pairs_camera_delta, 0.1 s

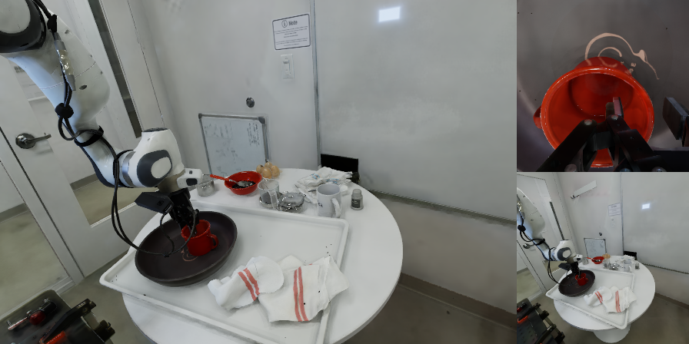R -225 189 877, 15 89 43, -81 -13 57, 45. Camera 584, -15 -89 -43

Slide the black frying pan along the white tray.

position x=-4 y=-12 z=-7 rotation rx=+0.0 ry=-0.1 rz=+0.1 grip=+1
